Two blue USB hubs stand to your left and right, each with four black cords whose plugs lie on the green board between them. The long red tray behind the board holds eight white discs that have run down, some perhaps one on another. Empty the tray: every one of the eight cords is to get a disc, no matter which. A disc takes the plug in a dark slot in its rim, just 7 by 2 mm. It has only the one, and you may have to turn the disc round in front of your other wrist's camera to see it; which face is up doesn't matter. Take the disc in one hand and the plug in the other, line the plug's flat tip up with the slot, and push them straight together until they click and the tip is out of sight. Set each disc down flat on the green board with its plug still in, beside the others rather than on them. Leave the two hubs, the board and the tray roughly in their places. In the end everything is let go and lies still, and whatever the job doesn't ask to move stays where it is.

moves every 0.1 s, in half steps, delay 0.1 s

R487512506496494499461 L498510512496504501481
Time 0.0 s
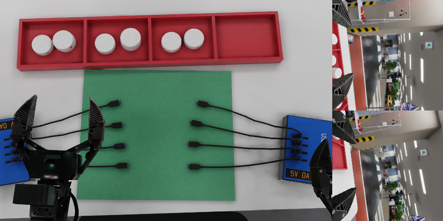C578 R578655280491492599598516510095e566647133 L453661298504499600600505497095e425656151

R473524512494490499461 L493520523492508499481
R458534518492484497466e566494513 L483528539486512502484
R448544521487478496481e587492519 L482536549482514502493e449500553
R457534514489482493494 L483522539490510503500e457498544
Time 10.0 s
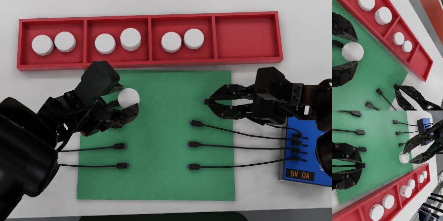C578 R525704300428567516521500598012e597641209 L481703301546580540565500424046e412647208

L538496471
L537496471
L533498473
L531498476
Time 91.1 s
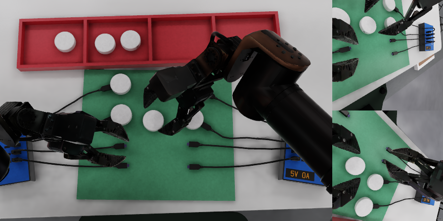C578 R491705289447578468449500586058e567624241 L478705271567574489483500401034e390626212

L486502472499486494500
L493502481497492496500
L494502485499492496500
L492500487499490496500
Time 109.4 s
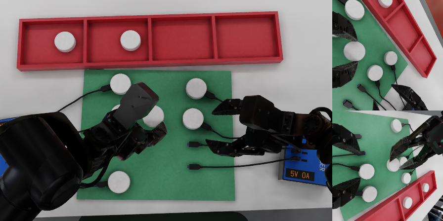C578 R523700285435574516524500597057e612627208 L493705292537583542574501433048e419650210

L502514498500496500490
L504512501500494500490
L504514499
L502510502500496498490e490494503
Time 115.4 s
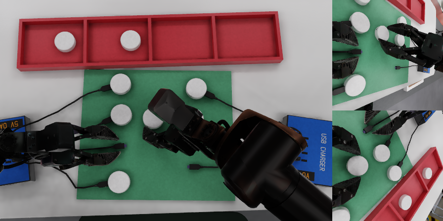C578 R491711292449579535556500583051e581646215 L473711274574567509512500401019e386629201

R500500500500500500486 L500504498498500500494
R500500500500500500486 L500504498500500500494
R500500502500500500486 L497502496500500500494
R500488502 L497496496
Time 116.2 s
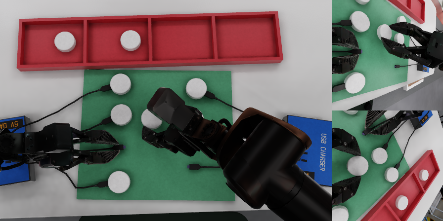C578 R491705291448579533553500585048e582645216 L472709273574567508512499401012e385628201

R490484469502484500490 L489466506502502500490
R491498461500484500490 L490474503
R491500463500484500490 L493478505
R491502465500484500490 L496486503
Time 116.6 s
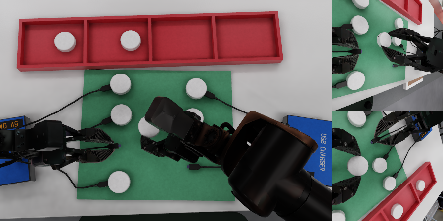C578 R489703285445579528545500589048e585643217 L470705273574567508511500401012e383625200

R491502465500484500490 L499492504
R492500471500484500490 L501494504
R489500477502484500490 L501494504
R492500489502490500490 L501494504
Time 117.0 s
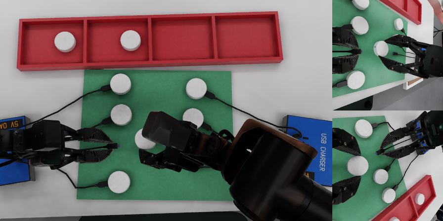C578 R487703278442579521533500594048e588641218 L470704273574567508511500401012e383625200

R489500493500490500490 L501494504
R488500498500490500490 L500496502
R488500500500492500490
R486500498500490500490
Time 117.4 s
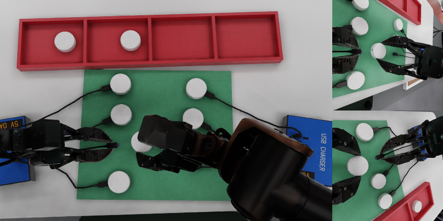C578 R485704276441579517528500596048e588639220 L470704274574567508511500401012e383625200

R486500498500488500490
R488500500500490500490
R490500501500492500490
R492500501500492500490
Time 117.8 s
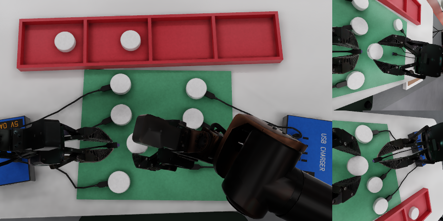C578 R482704276439579512520500598048e587638222 L470704274574567508511500401012e383625200

R494500501
hold
hold
hold
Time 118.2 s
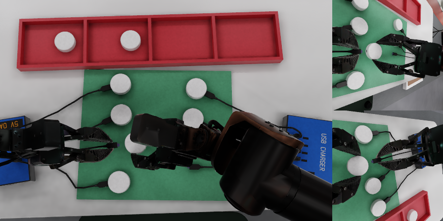C578 R482704276439579511518500598048e587637223 L470704274574567508511500401012e383625200

hold
L502498502500504500490
L504498503500506500490
L507500507500506500490
L509502505500506500490
L508502503
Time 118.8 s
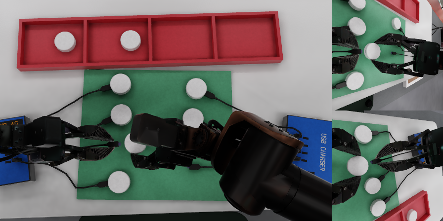C578 R482704276439579511518500598049e587637223 L471703274574567505507500400012e384625201

L508502501
L508504499
L508504499
L508502499
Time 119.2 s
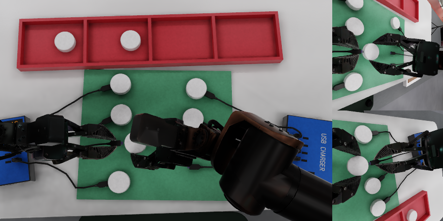C578 R482704276439579511518500598049e586637223 L472703275575566505506500400012e384626202

L508502499
L512502498
L516502498
L516500498
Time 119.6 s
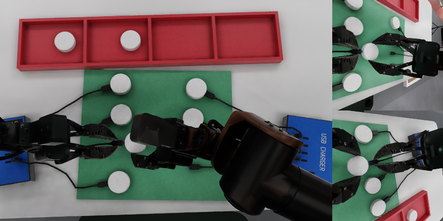C578 R482704276439579511518500598049e587637223 L473703275574567505507500400012e385626203

L518500498
L522498499
R498496498 L524498499
R496496497 L520498497
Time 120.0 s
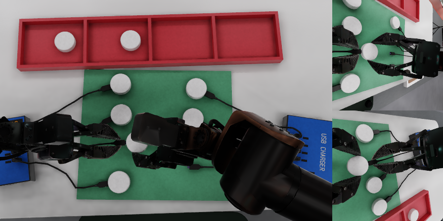C578 R483704276440579511518500598049e587637223 L475704275574567505507500400012e386627203

R496496497 L514498496
R496496497 L512498496
R496496497 L512498496
R494496497 L512498496
R494496497 L512498496
R494496497 L512498496
R494496497 L512498496
R494496497 L508498497500502498520
R494496497 L501498496500502498520
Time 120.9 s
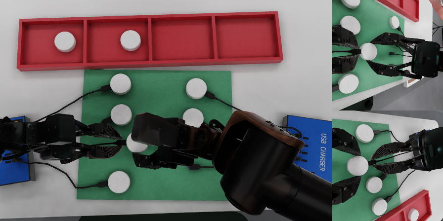C578 R482704276440579511518500598049e587637223 L475704275574567505507500400014e386627204

R496498499 L497498496500502500516
R508504503 L490502497500500502507
R506504503 L486492498
R506504503 L486480498
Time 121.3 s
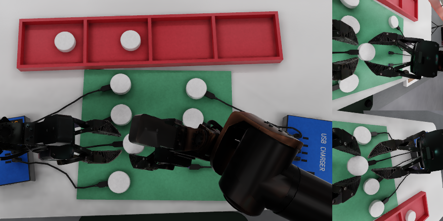C578 R481703276439578511517500598049e586637223 L475703275574567505506500400030e385626203

R490506499 L474470505498492500500
R475508493 L463464511498484502500
R456514486500498500490 L474478536501480504530
R449520483 L495494553501480504530
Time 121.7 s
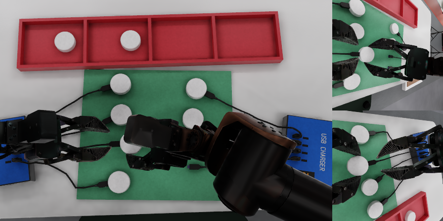C578 R478704275439579511518500598049e584638224 L469697277573568510514500401034e382622201

R464528487500496500490 L511502565500478502523
R483532490 L510504573500478502508
R496524497 L508504545498488502500
R495514493 L508504545498486502500
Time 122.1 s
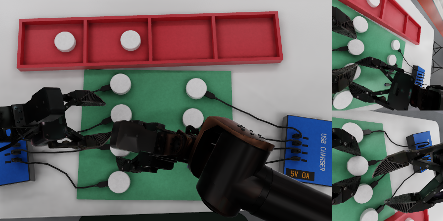C578 R473710274439579511517499599049e579640224 L470697289569569520528500404060e385625205

R491508493 L508508561498480502500
R497508494500500500514 L513506569500478502500
R497504496500500500511 L511506567501478504500
R497502496500500500509 L510506563498478502500
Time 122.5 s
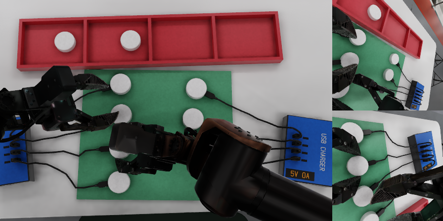C578 R472711274439579511516499599052e579641224 L472699301564571529541500409060e391628211

L512504561498478502500
R502488498 L510504559498476502500
R504476497 L512504557498478502500
R518462500500498502500 L509504553498478502500
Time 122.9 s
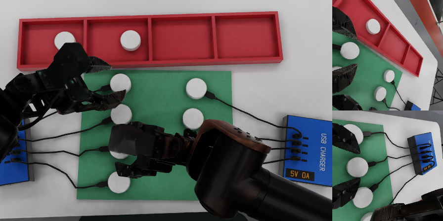C578 R472709273439579510516500599058e580640223 L474701314557573539557500418060e399632217

R532454498 L509504551498478502500e548520524
R550470495503498504474 L508504547496478503500e549520522
R555484491503496506474 L510506543496476501500
R563502486499496504480 L507506541496476503500
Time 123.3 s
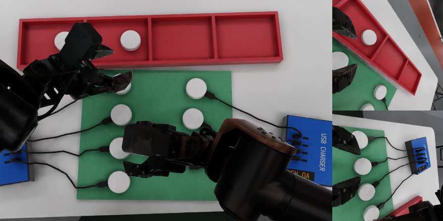C578 R479703272437577510514499599047e587638222 L475701323549574546568500427060e407635221

R557504486499496504492 L507504539496478503500
R555504487 L509502537498478500500
R555504487500498502500 L507504535498478500500
R551502487501496504500 L508506531496478501500
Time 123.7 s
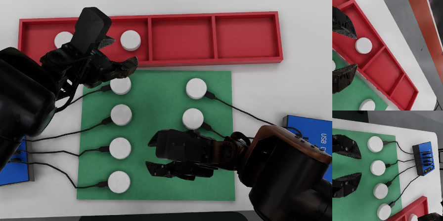C578 R492703269435575508512500599033e599634216 L476702332539576553580501440060e417637226

R551506489501496504500 L508504529496478501500
R547506490501496504500e534492467 L505502526496478501500
R545506490501498504500e530492468 L505504524496476501500
R541504489499498504500 L507504521496476501500
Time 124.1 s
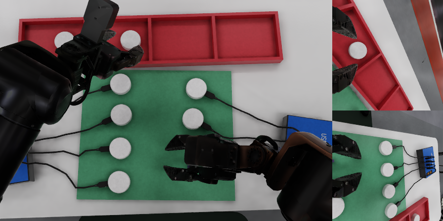C578 R500704267432573507509499600033e606632211 L477703337530577556588501453060e425638229

R539504489499496504500 L508502517496478501500
R537504493 L506502513496484501500
R537506493501498504500 L505502509496488501500
R533504494 L501502504498494500500
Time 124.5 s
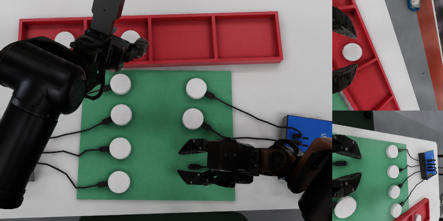C578 R508704265430571505506500600033e611629206 L477703341521578558594501465060e433638231

R533506494500498502500 Le489492506
R518502496 Le485490506
R518504498498498502500 L494502501
R516502496
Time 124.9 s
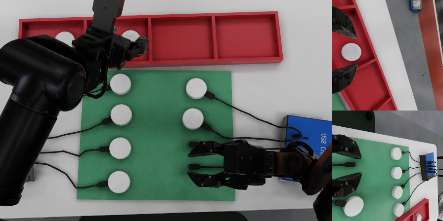C578 R512705264428570504505499600033e614627204 L477703341520579558594500467060e432637232

R520504499500500502500 L504502497
R514500496501498504500
R516502496
R514502498500498502500 Le487490506
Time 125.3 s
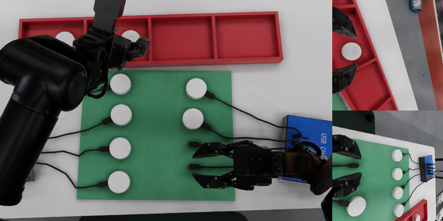C578 R515705264427568503503499600033e615626202 L478703341520579558594500467060e432637232

R512502498 Le485490506
R512504498500498502500 L494500503
R508502499
R504502501
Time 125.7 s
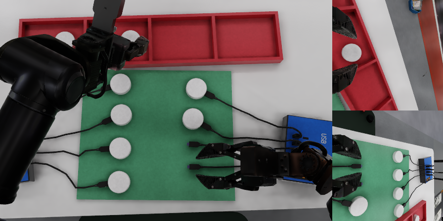C578 R517705263426567502502499600033e616626202 L477703341520579558594501467060e431636232

hold
hold
hold
hold
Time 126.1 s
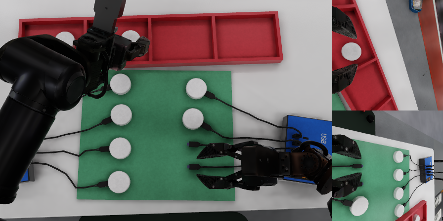C578 R517705263426567502502499600033e616626201 L478703341520579558594500467060e431635233

hold
hold
R498508500 L500508498
R496516501 L502516498
R494524499 L501528496
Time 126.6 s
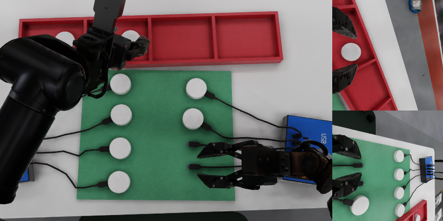C578 R517706264426567502502499600033e615626202 L478704341520578559594500467060e431636232

R496530499498498500500 L503538496
R498526498 L505534495
R498520498 L505526493
R498510498500500500472 L503514496500500500474
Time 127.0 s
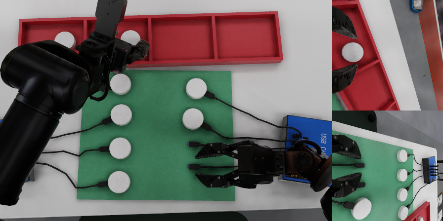C578 R517711264426567501501499600033e613629202 L477710341520579559595500467060e432636232

R497504496500500500472 L505506495500500500474e496496503
R498500498500500500480 L504504497498500500480e495494505
R498500498500500500494 L498502498498502500486
R500502498500500500494 L498502498500500500486
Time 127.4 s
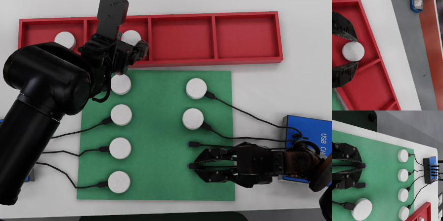C578 R517712264426567501501499600012e613629202 L478710341520579558594500467048e431636232

R500500498500500500494 L500502498500500500486
R500494498 L502490498
R500486498 L502476498
R504476501500490500490 L505458489500508500490
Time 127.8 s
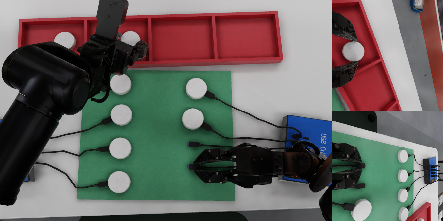C578 R517711263426567501501500600012e613628203 L478709340520579558594500467049e430636232

R507470505500482500490 L508444483502514500490
R510472511502478500490 L515458462502516500490
R509476509502476500490 L523480443502516498490
R509484509500482500490 L519498447500512498490
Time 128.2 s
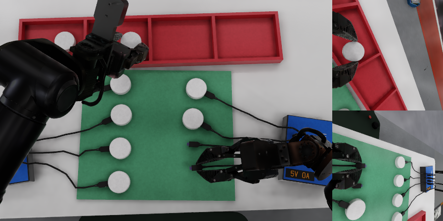C578 R518706263426567490487500599012e613627205 L480702334525579556591500459048e425636230

R507488509500488500490 L517502445500512500490
R505490505500488500490 L520498439502514500490
R503490504502490500490 L517502445500512500490
R501496504 L519502443500514500490
